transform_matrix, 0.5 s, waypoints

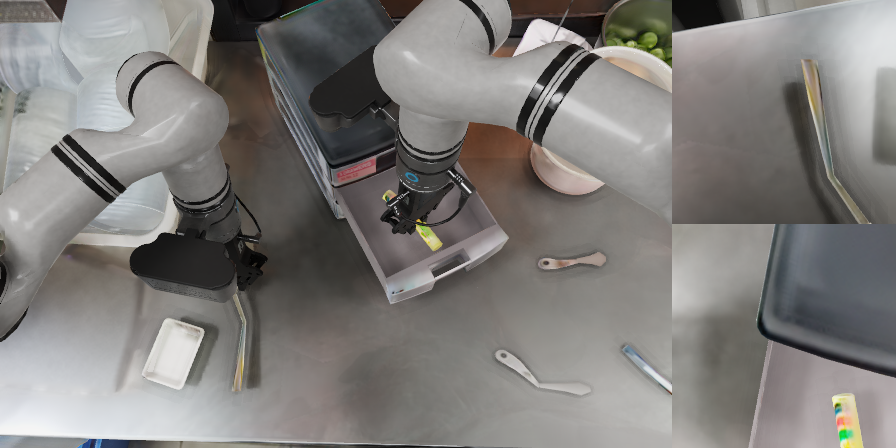R 388 -57 95, -1 -1 -100, 65 -76 0, 11. L 327 169 30, -21 3 -98, 18 98 -1, 7. Camera 147 -3 713, 36 6 -93, 3 -100 -5
right matrix: 0.760 0.650 -0.005 0.388 0.650 -0.760 -0.006 -0.057 -0.008 0.001 -1.000 0.095; gripper: 0.011
left matrix: -0.963 0.176 -0.206 0.327 0.174 0.984 0.032 0.169 0.208 -0.005 -0.978 0.030; gripper: 0.007

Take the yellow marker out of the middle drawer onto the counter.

right matrix: 0.760 0.649 -0.002 0.352 0.649 -0.760 -0.004 -0.118 -0.004 0.002 -1.000 0.142; gripper: 0.000
left matrix: -0.963 0.176 -0.204 0.327 0.173 0.984 0.032 0.169 0.207 -0.004 -0.978 0.030; gripper: 0.000
